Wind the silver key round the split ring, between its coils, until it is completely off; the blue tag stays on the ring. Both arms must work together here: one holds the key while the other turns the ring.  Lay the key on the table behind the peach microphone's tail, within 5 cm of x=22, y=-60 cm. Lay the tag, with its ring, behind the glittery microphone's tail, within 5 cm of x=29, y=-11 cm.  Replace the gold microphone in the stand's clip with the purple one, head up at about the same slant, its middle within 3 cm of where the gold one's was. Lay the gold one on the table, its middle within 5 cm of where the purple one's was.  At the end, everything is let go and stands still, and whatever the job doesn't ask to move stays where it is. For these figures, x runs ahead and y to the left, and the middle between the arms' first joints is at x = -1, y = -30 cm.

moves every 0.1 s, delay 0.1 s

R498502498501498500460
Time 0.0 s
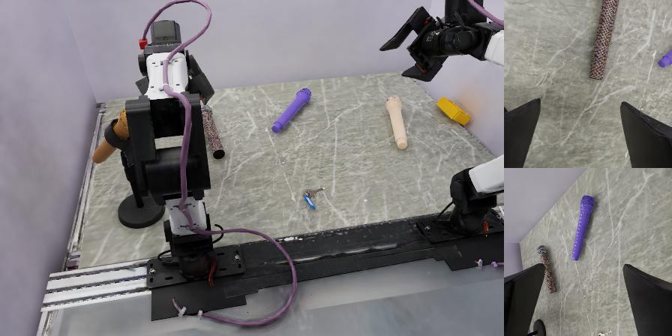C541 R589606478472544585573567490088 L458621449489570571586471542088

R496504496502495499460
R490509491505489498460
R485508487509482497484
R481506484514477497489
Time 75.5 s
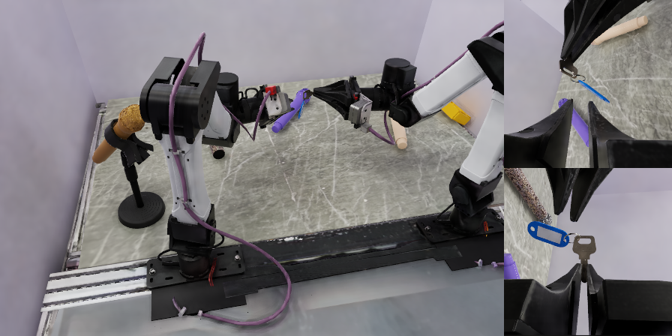C541 R539622465400504502496400504006 L526626458593501536524572435019

R498500504500486500495 L507502505489495487511
R498497505501484501495 L510505505485493483500
R497495503502482501495 L512505506484492480500
R497497499501481500495 L514503503485493480500
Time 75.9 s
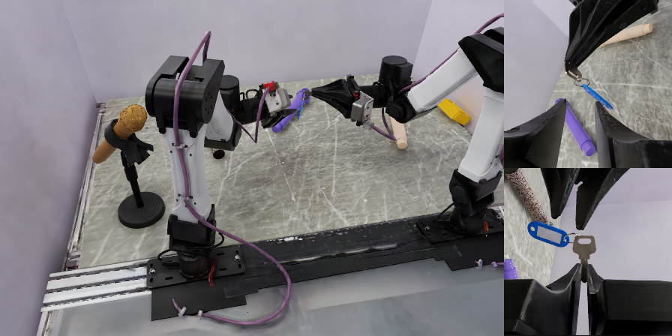C541 R538623467400503492496400504006 L527626460592495539533564430032

R498497498501485500495 L509501501489494484500
R500499497500490500495 L506500501492495489500
R501501497500494500495 L506499501494496493500
R500501498499496499495 L508501501495497496500
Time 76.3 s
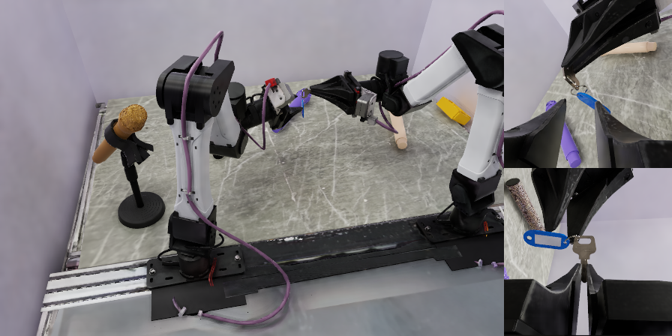C541 R537622467402503480497400502006 L530625462589487544543553427032

R500501499500497499495 L509503501496498497500
L510503502497499498500
L511503503497499498500
L511502502497499498500
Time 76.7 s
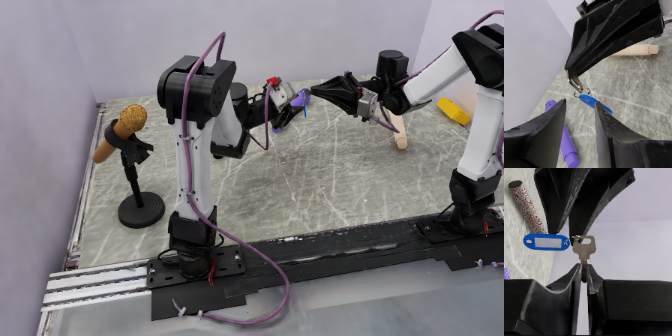C541 R538622467402503479496400502006 L531625462588486545545551427032

L509502501497500498500
R499501498 L508503499497500499500
R499501498 L508503499497501499500
R499501498 L508503499
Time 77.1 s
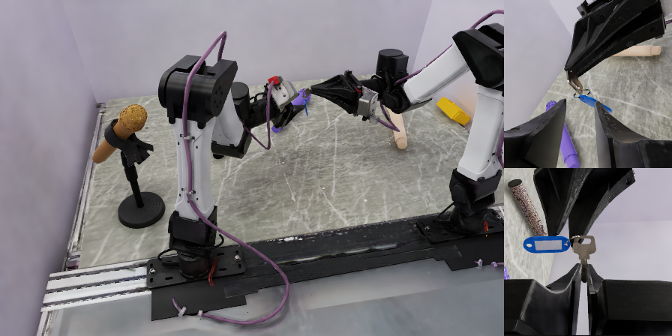C541 R538622468402503479496400502006 L531625463588486546546551427032

R499501498 L508503499
R499500498 L507502499
R499500498 L506502498
R499499498 L505501498
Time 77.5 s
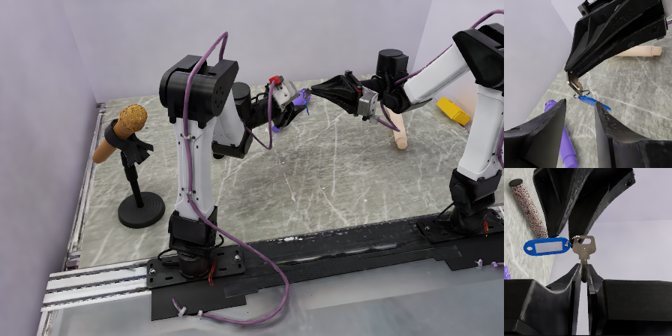C541 R538622468402503479496400503006 L532625464587486547547549427032

R498499497 L504501498
R498499498 L503501498
R498499498 L503501497
R499499498 L502500497
